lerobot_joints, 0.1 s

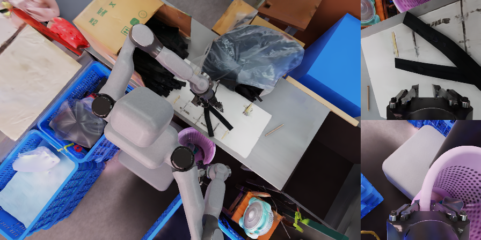R joints -155 42 72 133 -38 37 -49, 5 -288 -92, -14 37 -92, 76 63 14, 14. L joints 140 81 -96 -100 5 -5 30, 367 -237 41, 5 -57 -82, 19 81 -55, 26. Camera -9 -201 1372, 14 10 -98, 56 -83 0
{"right_j1.pos": -155.4, "right_j2.pos": 41.7, "right_j3.pos": 72.0, "right_j4.pos": 133.2, "right_j5.pos": -38.1, "right_j6.pos": 36.5, "right_j7.pos": -49.1, "right_grip.pos": 16, "left_j1.pos": 140.3, "left_j2.pos": 81.1, "left_j3.pos": -96.1, "left_j4.pos": -100.4, "left_j5.pos": 5.3, "left_j6.pos": -5.2, "left_j7.pos": 30.2, "left_grip.pos": 30}

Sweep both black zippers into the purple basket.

{"right_j1.pos": -155.4, "right_j2.pos": 41.7, "right_j3.pos": 72.1, "right_j4.pos": 133.2, "right_j5.pos": -38.1, "right_j6.pos": 36.5, "right_j7.pos": -49.1, "right_grip.pos": 0, "left_j1.pos": 141.2, "left_j2.pos": 81.9, "left_j3.pos": -95.9, "left_j4.pos": -99.5, "left_j5.pos": 5.9, "left_j6.pos": -4.8, "left_j7.pos": 29.8, "left_grip.pos": 31}
